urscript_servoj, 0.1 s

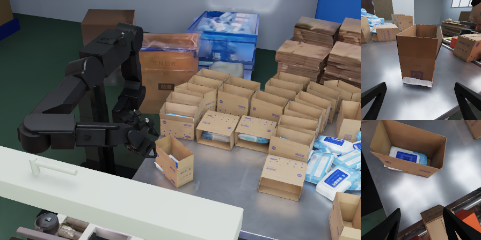R joints -24 82 38 -116 -60 34 40, 316 -299 215, 32 45 -83, 91 -38 15, 59. L joints -5 -13 -81 106 -4 56 -9, 211 -74 100, 90 -43 -13, -42 -90 4, 99. Camera 866 -1466 1253, -28 78 -56, 94 34 0
servoj([-0.4126, 1.4331, 0.6575, -2.0279, -1.0520, 0.5910, 0.6983]) # right
rq_move(103) # right
servoj([-0.0955, -0.2217, -1.4132, 1.8545, -0.0628, 0.9770, -0.1581]) # left
rq_move(1) # left

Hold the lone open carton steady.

servoj([-0.4142, 1.4328, 0.6569, -2.0369, -1.0626, 0.5837, 0.6936]) # right
rq_move(102) # right
servoj([-0.0832, -0.1630, -1.3762, 1.7377, -0.0340, 0.9856, -0.1512]) # left
rq_move(0) # left
